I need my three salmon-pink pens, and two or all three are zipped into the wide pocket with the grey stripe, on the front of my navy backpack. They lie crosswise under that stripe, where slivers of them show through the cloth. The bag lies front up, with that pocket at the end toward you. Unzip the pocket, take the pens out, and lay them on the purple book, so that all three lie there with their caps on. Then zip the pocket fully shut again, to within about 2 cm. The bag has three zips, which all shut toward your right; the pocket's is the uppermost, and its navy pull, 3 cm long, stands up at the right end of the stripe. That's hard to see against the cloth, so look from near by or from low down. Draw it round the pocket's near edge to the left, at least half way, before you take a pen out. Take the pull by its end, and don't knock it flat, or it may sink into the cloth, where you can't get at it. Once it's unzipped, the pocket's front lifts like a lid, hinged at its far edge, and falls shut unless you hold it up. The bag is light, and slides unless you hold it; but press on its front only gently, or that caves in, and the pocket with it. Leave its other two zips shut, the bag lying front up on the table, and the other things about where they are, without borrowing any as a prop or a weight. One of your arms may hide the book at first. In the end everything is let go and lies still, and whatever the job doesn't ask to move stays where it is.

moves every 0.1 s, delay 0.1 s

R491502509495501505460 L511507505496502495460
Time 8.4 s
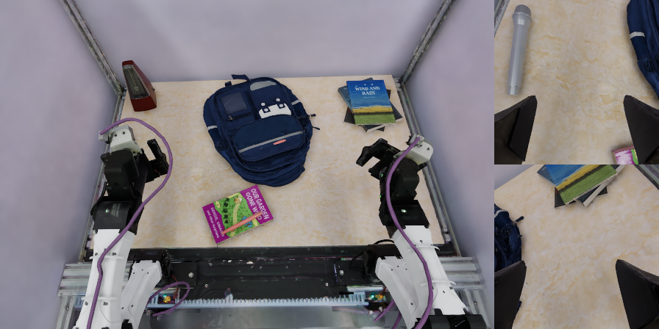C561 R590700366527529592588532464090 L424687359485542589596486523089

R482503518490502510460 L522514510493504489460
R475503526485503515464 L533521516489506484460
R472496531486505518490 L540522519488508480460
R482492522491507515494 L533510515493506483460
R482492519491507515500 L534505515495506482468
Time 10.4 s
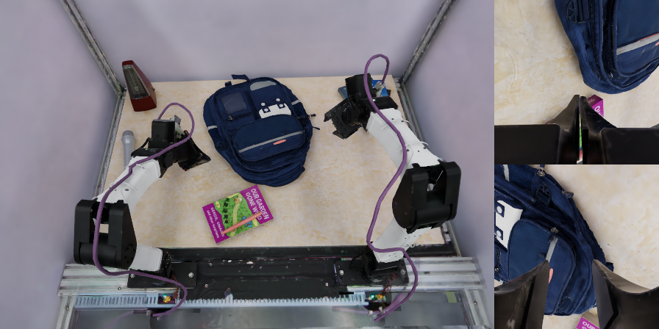C561 R558707400497586551555544429043 L463719378545572553573436524000

R472502512484503516500 L539500519496507480500
R475499511487502514500 L534497519498507482500
R477505509489502511500 L532501516497505486500
R479509502491502508500 L528500512498504490500
R480508505494502506500 L527500513498503492500
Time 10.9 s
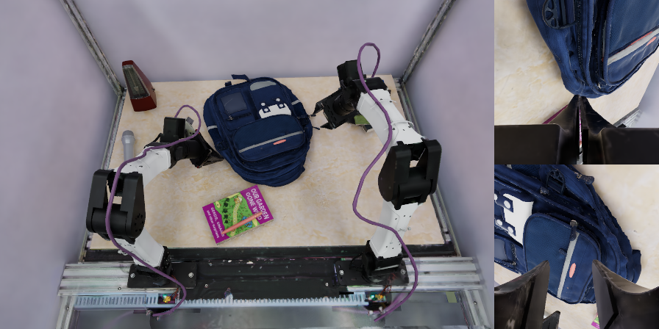C561 R552710405487591539547540422043 L472726381558569544564428528000

R482506506496501505500 L522500512499503494500
R484504506498501504500 L518500510499502495500
R487502506499501503500 L515499508500501496500
R489501506 L514498508500501497500
R489501507 L513498507501501497500
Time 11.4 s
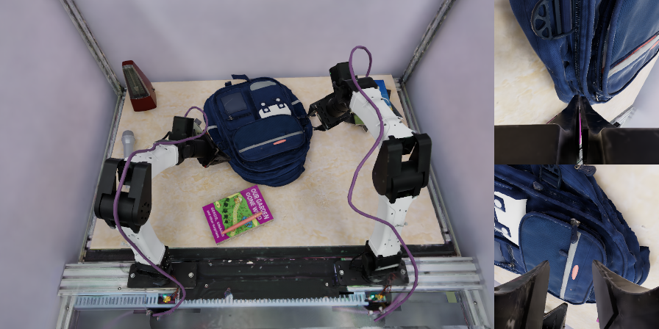C561 R547715406485592535546538420043 L477730383560570539562428531000

R489501508 L512498508501501497500
R490501509 L511499508501501498500
R490502509 L511500508500501498500
R491501508 L510497508
R493498507 L508495507
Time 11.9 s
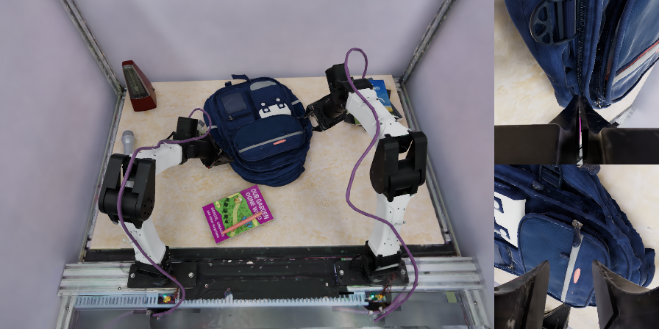C561 R546717407484592535546538420043 L479733383561570537562429533000

R494496505 L507493506502501498500
R495495505 L507492506503501498500
R495495505 L507492506503501498500
R495495504 L507492506503501498500
R495496504 L506493506503501498500
R496496503 L504495505
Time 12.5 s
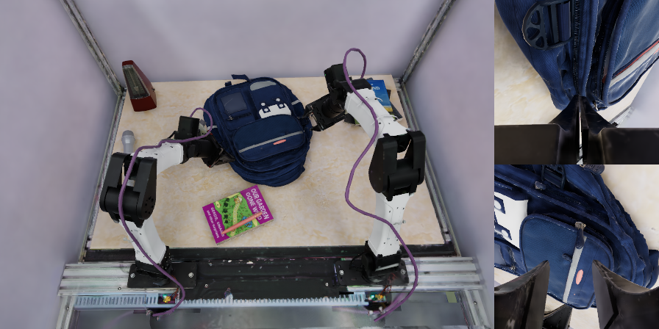C561 R545717408484592536545539420043 L480731384561569538562428532000

R498498502 L502498502
hold
hold
hold
R501504500
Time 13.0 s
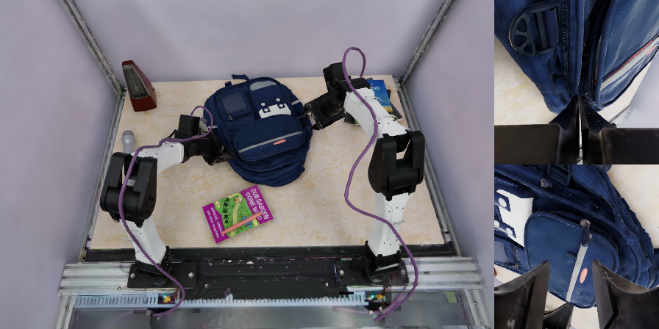C561 R544716409484592536545540420043 L481731385562568539561427531000

R501506500498500500500
R501507500
R501510499497500500500 L500503499498500501500
R502509498497500499500 L500506498
R502507499 L500507498
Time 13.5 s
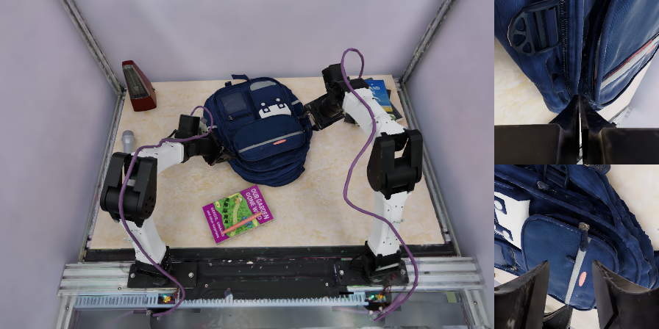C561 R544719409483592535545538419043 L481731385562568538561427531000

R502508499497500499500 L500507497497500501500
R502508499 L500508497497500501500
R503507498 L500507498497500501500
R503508497497500499500 L500508497497499501500
R503509497496500499500 L500507498497499501500
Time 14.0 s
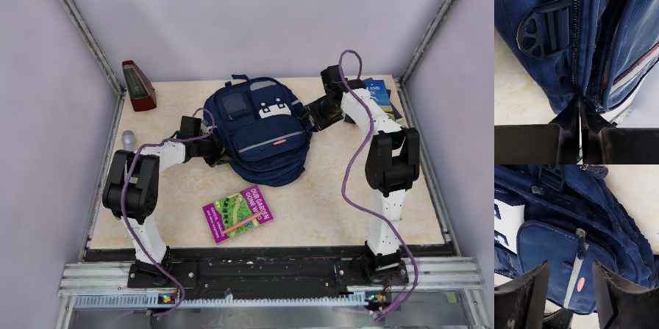C561 R543721409484593533545537419043 L481734384562570536561428533000

R503510497496500499500 L500506498497499501500
R503511496496500499500 L500508498497499501500
R504510495496500499500 L500508498497500502500
R504508495496500499500 L499507498497500502500
R504507495496500499500 L500507498497500502500
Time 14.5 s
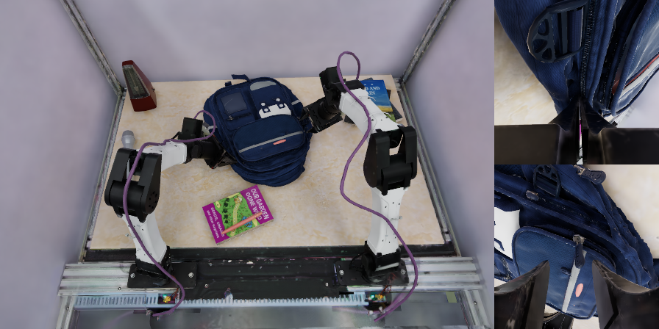C561 R543724410484594531545535418043 L482736384562571534561429535000

R504505495497500499500 L499509498496499502500
R500500500500500500500 L500500500500500500500
R500500500 L500500500
hold
hold
